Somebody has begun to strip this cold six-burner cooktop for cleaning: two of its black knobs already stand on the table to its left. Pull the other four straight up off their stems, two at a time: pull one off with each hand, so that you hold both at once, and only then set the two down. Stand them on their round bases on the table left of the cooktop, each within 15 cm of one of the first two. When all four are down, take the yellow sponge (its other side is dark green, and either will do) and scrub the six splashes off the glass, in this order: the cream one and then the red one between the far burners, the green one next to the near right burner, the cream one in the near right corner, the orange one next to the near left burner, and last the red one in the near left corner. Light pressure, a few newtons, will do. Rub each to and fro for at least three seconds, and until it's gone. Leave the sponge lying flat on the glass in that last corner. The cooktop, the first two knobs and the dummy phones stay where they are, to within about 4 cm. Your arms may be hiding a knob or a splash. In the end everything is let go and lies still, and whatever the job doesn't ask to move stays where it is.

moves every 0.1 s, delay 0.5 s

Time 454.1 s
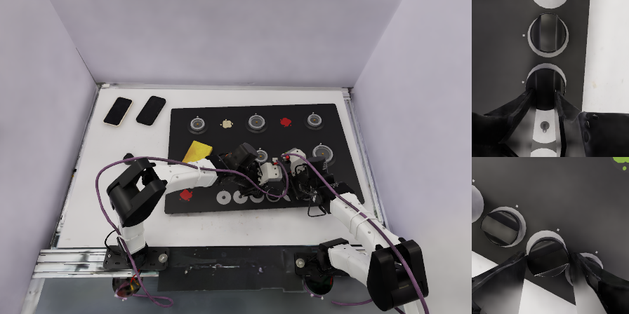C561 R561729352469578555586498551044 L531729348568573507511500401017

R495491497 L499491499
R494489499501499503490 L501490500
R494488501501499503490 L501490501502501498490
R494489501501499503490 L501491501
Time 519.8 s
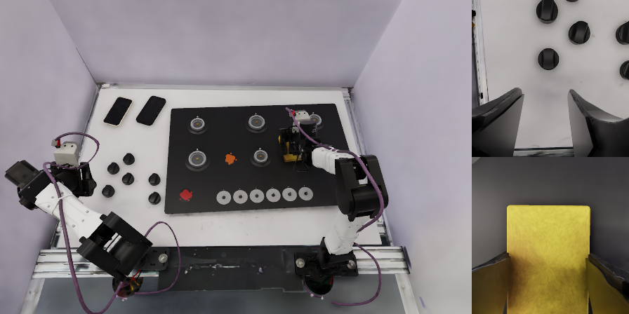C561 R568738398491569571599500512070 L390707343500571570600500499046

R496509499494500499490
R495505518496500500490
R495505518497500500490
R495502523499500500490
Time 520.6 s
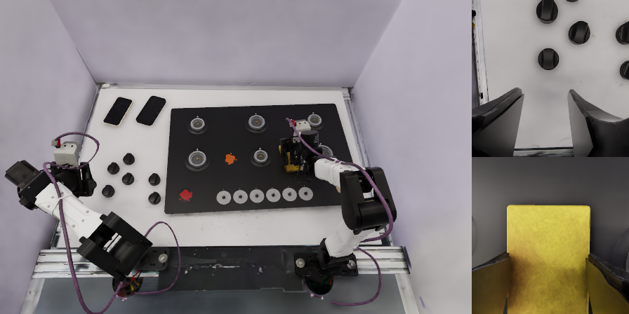C561 R567738390490571570599500514070 L390707343500571570600500499046

R501504474497500500490
R501507457496499499490
R501507456495499499490
R501510451493499499490
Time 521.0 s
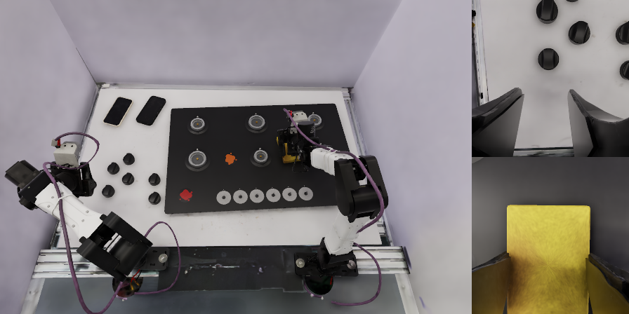C561 R566738400490570571599500514070 L390707343500571570600500499046

R502514449492500499490
R502517440490500499490
R501516446490500499490
R498513473492500499490
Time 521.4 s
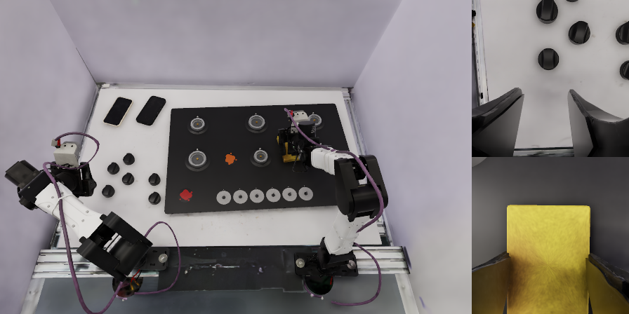C561 R566738398490569572599500514070 L390707343500571570600500499046

R497509499494500499490
R495505517496501500490
R495504518497501500490
R495502523498501500490
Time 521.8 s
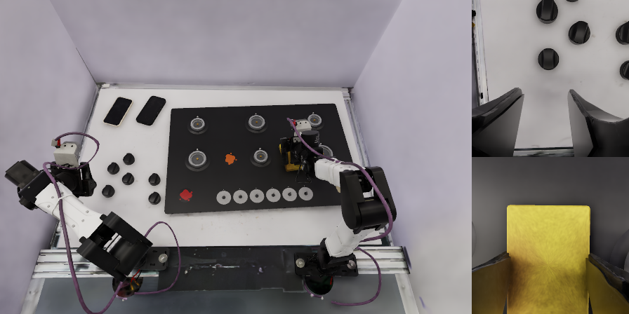C561 R568738388490569571599500514070 L390707343500571570600500499046

R495500525500500500490
R495495535501501500490
R496496528502501500490
R499500501499500500490
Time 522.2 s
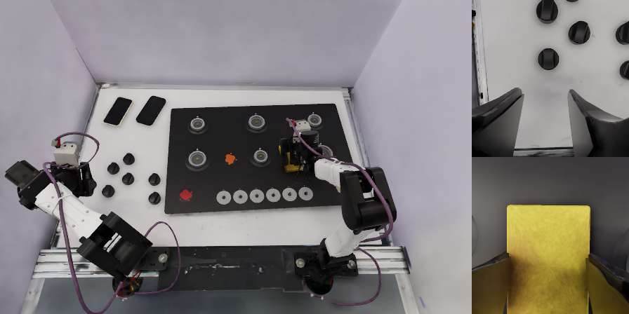C561 R567738389490570570599500514070 L390707343500571570600500499046

R501503475497500500490
R503506458496500500490
R503507456495500499490
R502511451493500499490
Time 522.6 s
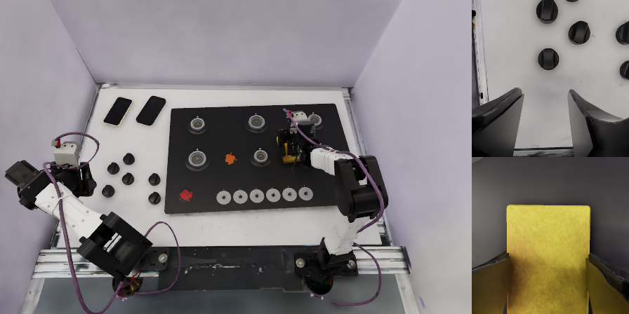C561 R566738400490570571599500514070 L390707343500571570600500499046

R501513449492500499490
R503516443491500499490
R502516446490500499490
R499514468492500499490
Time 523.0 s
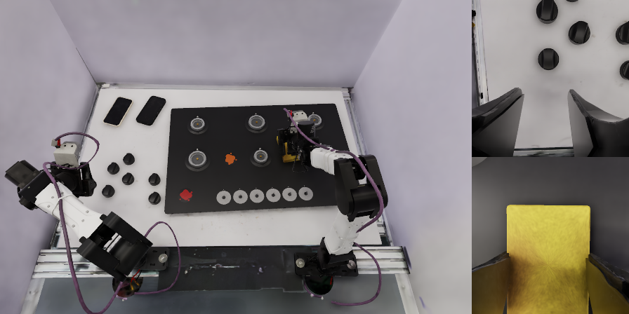C561 R566738398490569571599500514070 L390707343500571570600500499046

R498512487493500499490
R497510497494501499490
R496507502495501499490
R497507503496501500490
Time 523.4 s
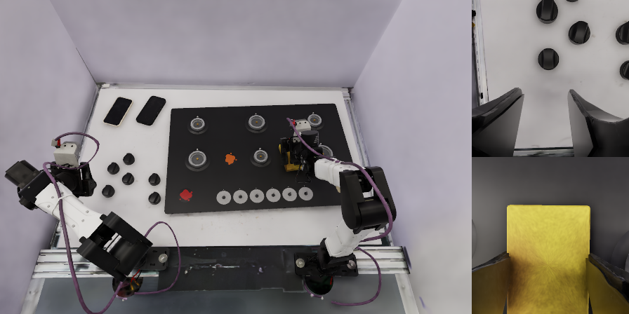C561 R568738388490570571599500514070 L390707343500571570600500499046

R497507501496501500490
R498506500496501500490
R497505501497500500490
R497505501497500500490
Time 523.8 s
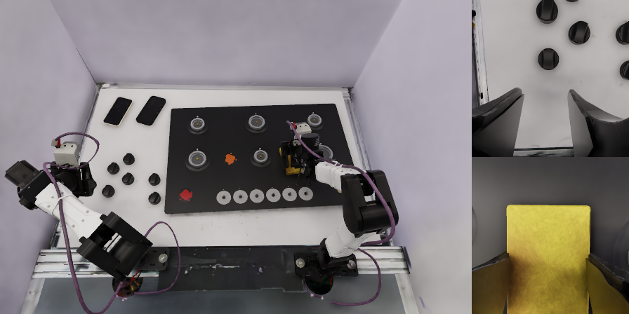C561 R568738387490571570599500514070 L390707343500571570600500499046

R496504501
R497504500
R497504498
R498504496
